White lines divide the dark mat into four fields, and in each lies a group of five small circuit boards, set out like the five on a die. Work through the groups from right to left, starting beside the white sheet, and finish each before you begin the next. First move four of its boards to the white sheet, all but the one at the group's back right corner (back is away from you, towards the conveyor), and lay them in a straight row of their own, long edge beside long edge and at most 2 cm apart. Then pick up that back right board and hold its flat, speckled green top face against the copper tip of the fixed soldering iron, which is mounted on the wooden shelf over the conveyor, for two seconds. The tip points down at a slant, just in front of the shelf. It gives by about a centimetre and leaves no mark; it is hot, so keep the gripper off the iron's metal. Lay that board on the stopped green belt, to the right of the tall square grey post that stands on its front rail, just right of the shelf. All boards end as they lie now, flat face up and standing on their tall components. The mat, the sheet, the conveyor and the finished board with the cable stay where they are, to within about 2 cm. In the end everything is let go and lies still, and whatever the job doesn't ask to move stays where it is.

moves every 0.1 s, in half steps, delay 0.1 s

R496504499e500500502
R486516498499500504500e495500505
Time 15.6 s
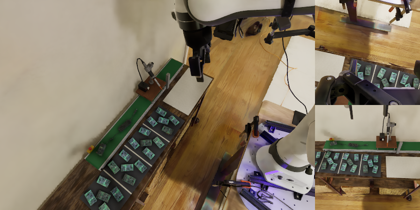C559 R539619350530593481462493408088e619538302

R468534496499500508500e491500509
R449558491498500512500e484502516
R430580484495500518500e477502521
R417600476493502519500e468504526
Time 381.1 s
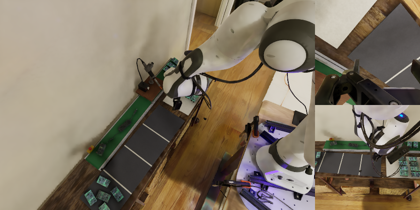C559 R520719379483598493512495401081e575564334

R453484445501480506500
R450484440501476508500
R445484432501472508500
R453486449501480508500
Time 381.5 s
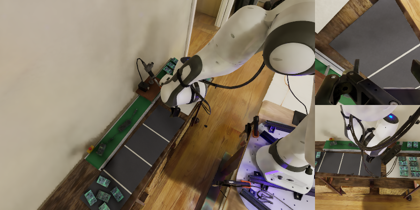C559 R516719368483598491524495403081e574563331

R451486447501480508500
R448486442501476508500
R441486431501474508500
R449486446501480506500
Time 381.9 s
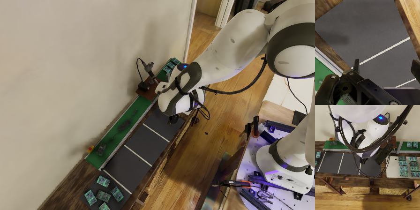C559 R510719357482598488538496408081e573562328

R447486444501478506500
R446486440501476506500
R441486431501472508500
R449486448501478508500
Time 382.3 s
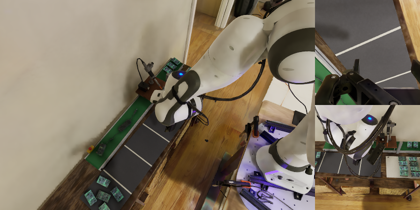C559 R506719347482597486547496412081e571562326

R445488446501478506500
R445490444501476506500
R442490439501476506500
R445492450501480506500
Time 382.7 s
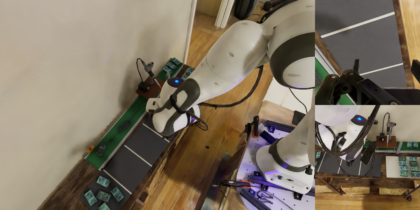C559 R501718337482597484557497418081e570562323

R445492458501486506500
R446494468501490506500
R447496474501492504500
R448496479499494504500
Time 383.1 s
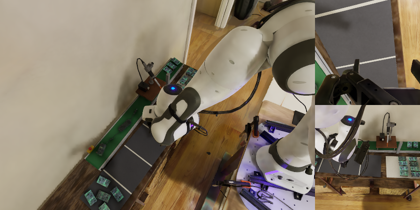C559 R498718329482597483564498423081e569562320

R450498483
R449498489
R449498491
R449500491
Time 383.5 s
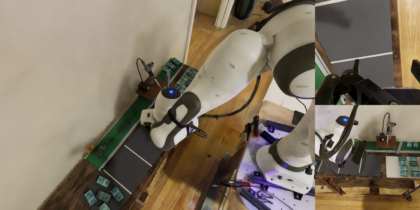C559 R497717325483597483566498425081e568562318

R449502491
R449502491
R452504497
R453504501
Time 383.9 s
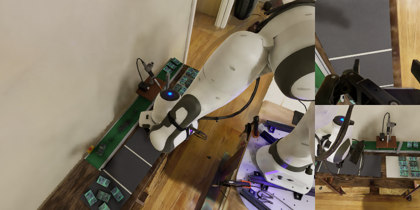C559 R495717323482597482567498425081e568562317

R457504506
R456504508
R456504508
R456504508
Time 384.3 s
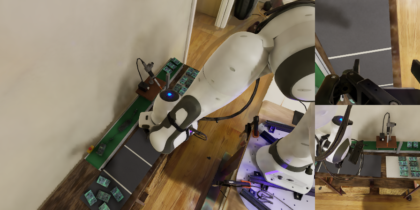C559 R495717322482597482567499425081e568562317

R463506507
R473506506
R483506506
R493502503
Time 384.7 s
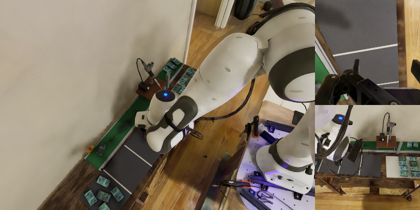C559 R490717323481597483565499424081e566564318

hold
R502494498
R504494499
R504494499
R504494499
R504494499
R504494499
R504494499
R504494499
R504494499
R504494499
R504494501
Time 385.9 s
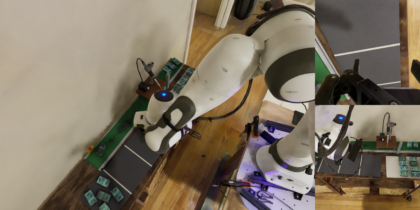C559 R489718323481597482565499424081e566565318

R506496501
R506498501
R506500499
R506502499
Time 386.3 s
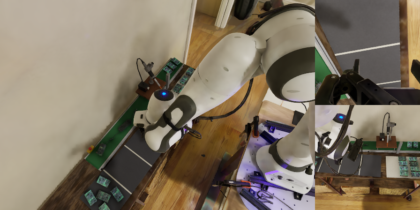C559 R489717323481597482565499424081e566564318

R502500498
hold
R497500495e498502500
R488504488e494506501
R475510474498496500500e488514502
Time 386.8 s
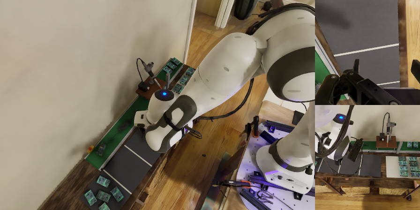C559 R490717323481597482565499424081e566564318

R460516458e479524503
R443524443496496497500e469536506
R427534429494496497500e456552508
R413546419492496497500e446568511
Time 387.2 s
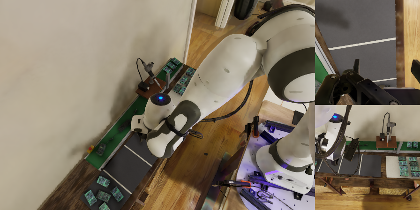C559 R487717317483597482568498426081e565565318

R405558412492496497500e438582513
R402564405494496497500e434592513
R401568401494498497500e432600513
R403568397e434604509
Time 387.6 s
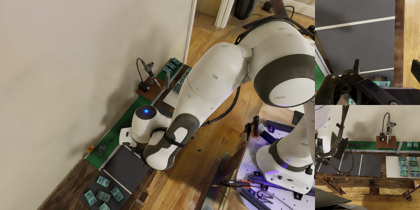C559 R476721302487597480570495429081e559573319

R405568398e436606507
R409566402e441608504
R414564407498504502500e445608500
R417564414500506502500e450608499
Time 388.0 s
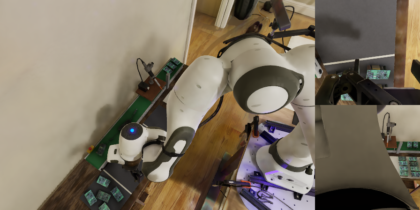C559 R467726289487597479571495430081e554582319

R422562420499508504500e454606496
R428560427499510506500e458602494
R432556436499510506500e465596493
R441554445499510506500e469590492
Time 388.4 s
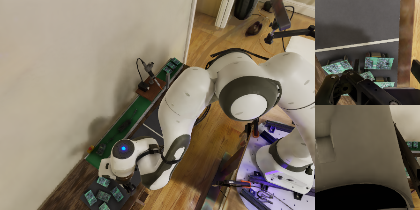C559 R459731278485597482569497428081e549591320

R448548456499510504500e475580492
R454544465499510504500e479570491
R463538473497508504500e483558492
R473532480498506502500e487546492
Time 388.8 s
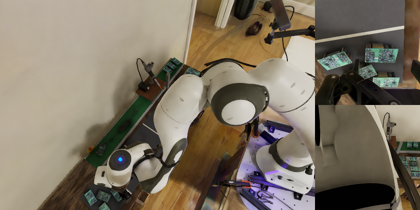C559 R454734273482597483567500426081e547598319

R480528485
R484524486
R486524486
R486524486
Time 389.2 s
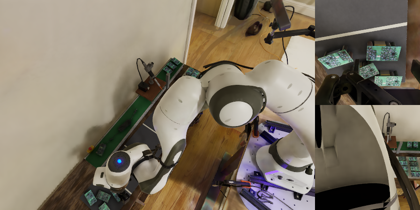C559 R453735272481597484566500425081e546600319

R488524488
R489518490
R493512495
R496502499
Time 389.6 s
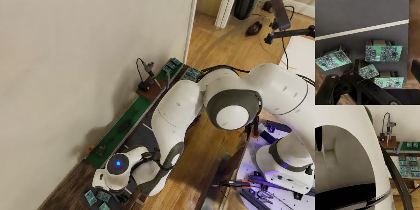C559 R452738271481597483565499424081e545603318

R498496502
R502492502
R504492503
R506494503
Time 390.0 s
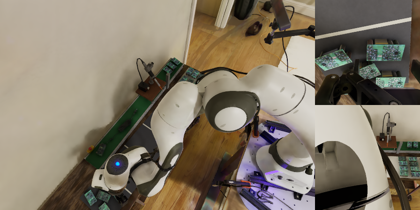C559 R451738270480597483565499424081e545605318

R506494503
R506496503
R506496503
R506496503
R506496503
R506496503
R506496503
R506498501
R508498501
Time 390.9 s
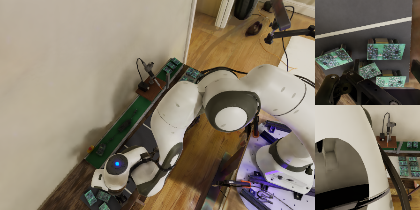C559 R450738271480597483565500424081e545604318

R506500501
R504500503
hold
hold
